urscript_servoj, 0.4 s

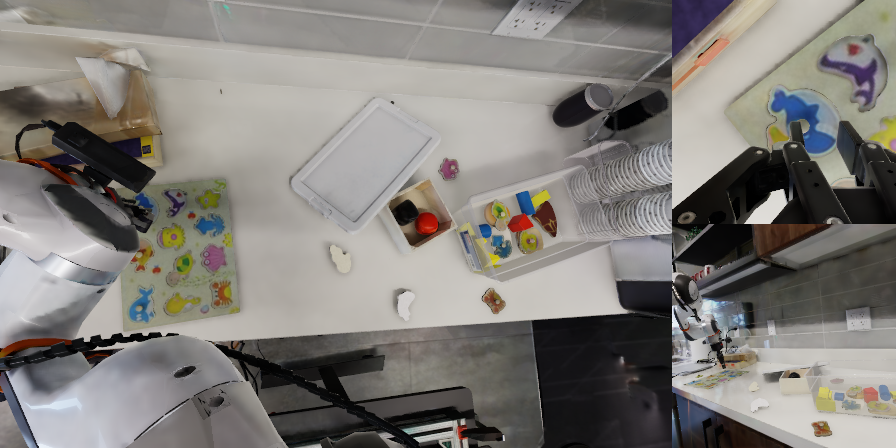R joints 35 47 7 -77 -19 127 -98, 597 485 52, 20 -4 -98, -51 -86 -7, 29. Camera 454 200 700, 16 -17 -97, -4 -99 17
servoj([0.6172, 0.8117, 0.1141, -1.3400, -0.3283, 2.2163, -1.7097])
rq_move(170)

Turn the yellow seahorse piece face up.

servoj([0.7734, 0.4897, -0.0927, -1.8910, -0.6694, 2.3339, -1.2251])
rq_move(104)
